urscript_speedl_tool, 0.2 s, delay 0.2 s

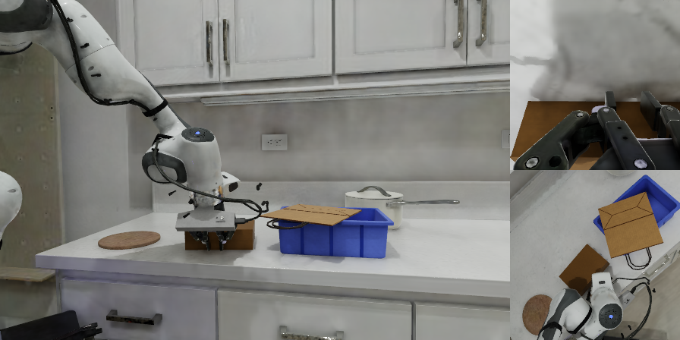R -114 248 838, 2 87 49, -100 0 5, 26. Camera 267, 0 5 100, 100 2 0

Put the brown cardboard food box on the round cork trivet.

speedl(in_tool([-0.022, 0.001, -0.010, 0.00, 0.00, 0.00]), a=5)
rq_move(178)
